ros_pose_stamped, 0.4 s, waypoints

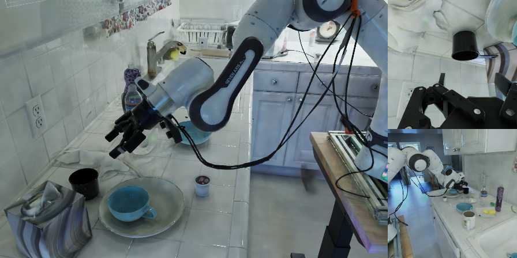R 822 172 132, 73 33 -60, -41 91 0, 88. Camera 547 872 583, 6 -88 -48, -100 -7 0
pose: {position: {x: 0.8222, y: 0.1718, z: 0.1316}, orientation: {x: -0.186, y: 0.873, z: 0.094, w: 0.440}}
gripper: {position: 0.0884}

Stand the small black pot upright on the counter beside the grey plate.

pose: {position: {x: 0.8119, y: 0.1734, z: 0.1342}, orientation: {x: -0.192, y: 0.875, z: 0.095, w: 0.435}}
